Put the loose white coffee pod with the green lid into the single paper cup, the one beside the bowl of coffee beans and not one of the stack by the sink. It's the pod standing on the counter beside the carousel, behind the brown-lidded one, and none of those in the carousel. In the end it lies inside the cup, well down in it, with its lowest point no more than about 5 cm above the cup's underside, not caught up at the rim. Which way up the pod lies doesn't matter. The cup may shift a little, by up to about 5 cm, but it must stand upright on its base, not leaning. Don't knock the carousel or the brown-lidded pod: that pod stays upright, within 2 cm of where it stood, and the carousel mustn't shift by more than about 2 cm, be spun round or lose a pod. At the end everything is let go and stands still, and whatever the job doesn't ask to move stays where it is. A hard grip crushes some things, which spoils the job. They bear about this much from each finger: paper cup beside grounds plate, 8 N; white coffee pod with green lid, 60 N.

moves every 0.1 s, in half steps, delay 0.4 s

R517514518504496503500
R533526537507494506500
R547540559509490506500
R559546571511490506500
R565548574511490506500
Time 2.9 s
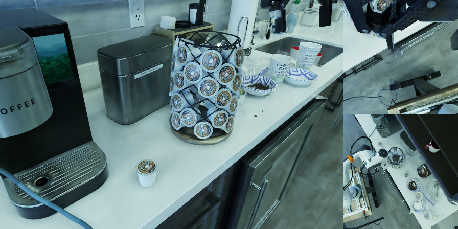C533 R560529358516594471403510480088e634455295

R550534555509490506500
R546534556511490506500
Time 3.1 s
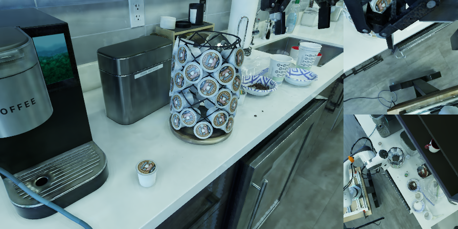C533 R561531360515595471403509479088e634455295

R541536561511490506500
R545542572513488507500
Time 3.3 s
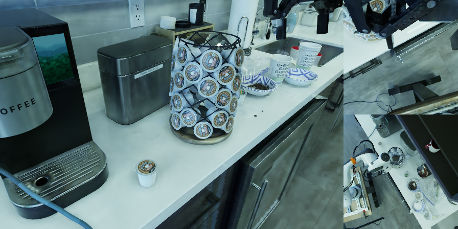C533 R565534365514595473403508478088e634455295

R537536559509490504500
R532540564509490504500
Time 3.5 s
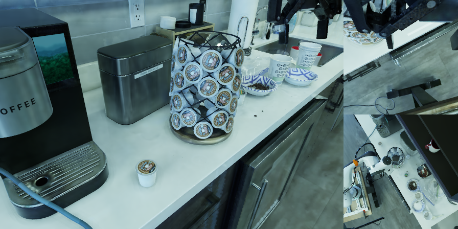C533 R569538369513596474403507476088e635455296

R524544572509490504500
R524550582509488504500
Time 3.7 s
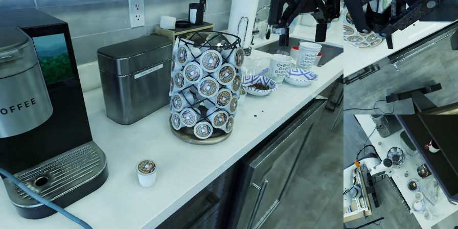C533 R571540374512597477403506475088e635455296

R521540569507490504500
R516544573507490504500
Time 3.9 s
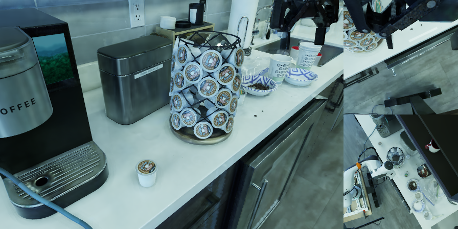C533 R574543378511597479404505474088e635455297

R509544577507490504500
R507548587509488504500
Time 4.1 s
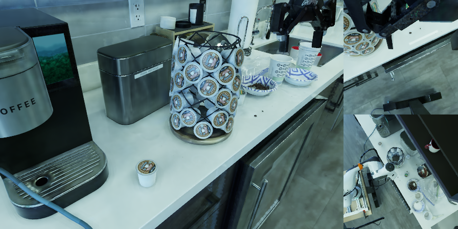C533 R575546382510598481404505472088e635455298

R506538573507490504500
R499540577507490504500
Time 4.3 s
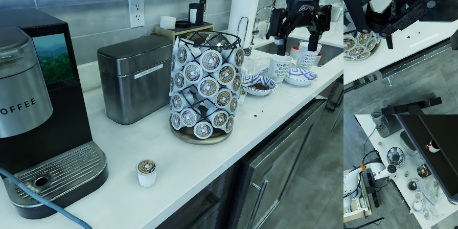C533 R576550387510598482404504471088e634455301

R491540584507490504500
R487544593509488504500
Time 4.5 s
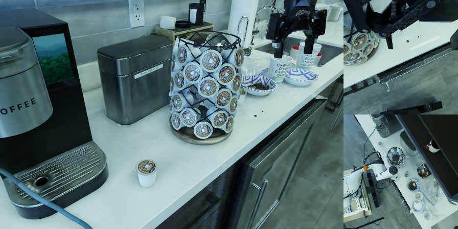C533 R577553392509598484405504470088e633456304

R488534579507490504500
R484538580507490504500
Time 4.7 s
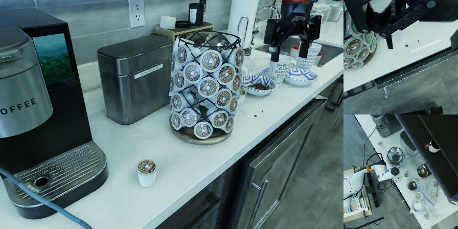C533 R577557396508599486405503468088e632456307

R479540585507490504500
R473544593509488504500
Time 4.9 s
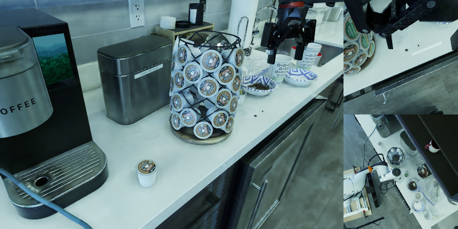C533 R577560401507599488406502467088e631457310

R478536579508490502500
R472540578508490502500
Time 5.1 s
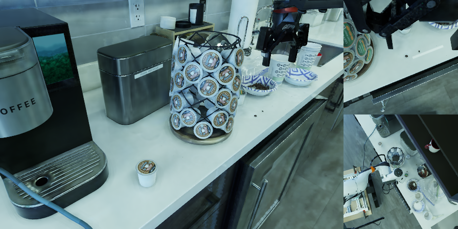C533 R576563405506599489406502466088e629458314

R467542581507490504500
R463544584509488504500
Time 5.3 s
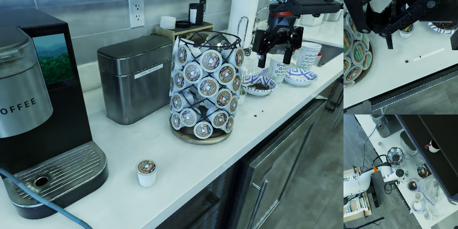C533 R574566410505599491407501464088e627459318

R467538573507490504500
R468536567506490501500
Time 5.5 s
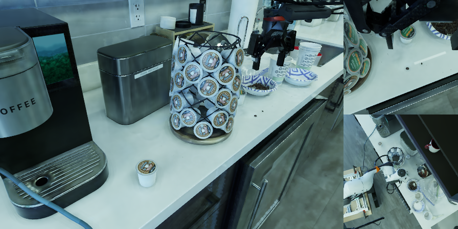C533 R572570415504600492407501463088e626460322

R470530559506490501500
R471526553508492502500
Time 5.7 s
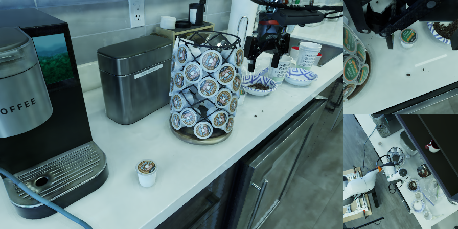C533 R570573419503600494408500462088e624462326

R472522547508492502500
R474518540506492501500
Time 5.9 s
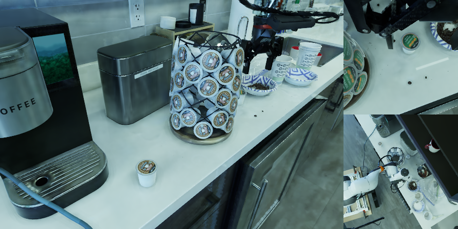C533 R568576423502600495408500460088e622464330

R477512534506492501500
R479510533506492501500
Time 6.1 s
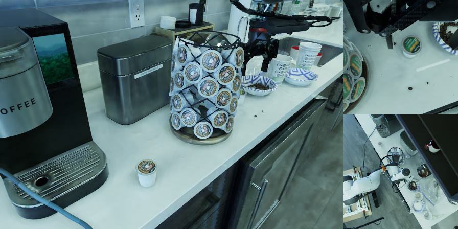C533 R566579426502600496409500459088e621466333

R482508531506492501500
R482508531504492501500
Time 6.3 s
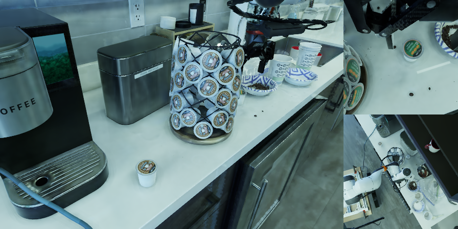C533 R565581428501600497409500459088e620467335

R482508529504494501500
R482506527504494501500
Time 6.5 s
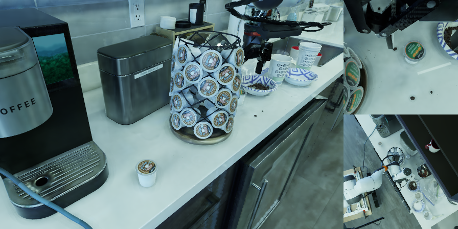C533 R564582429501600497409499458088e619468336

R485502522504494501500
R488500518504494499500
